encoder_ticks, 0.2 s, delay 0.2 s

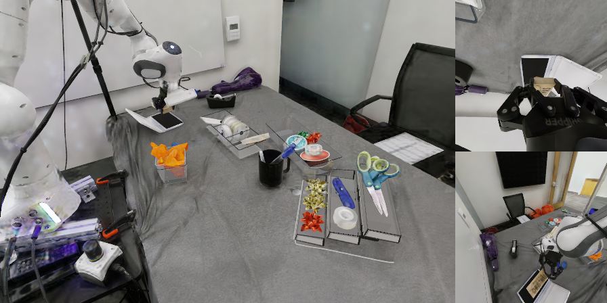R joints 29 30 7 -120 53 151 -114, 460 405 96, -9 48 -87, -98 -18 0, 51. Camera 246 -732 618, 33 75 -57, 89 -44 -7
2379,2385,2132,686,2654,3770,752,51

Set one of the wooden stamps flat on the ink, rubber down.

2379,2456,2173,724,2704,3811,709,11
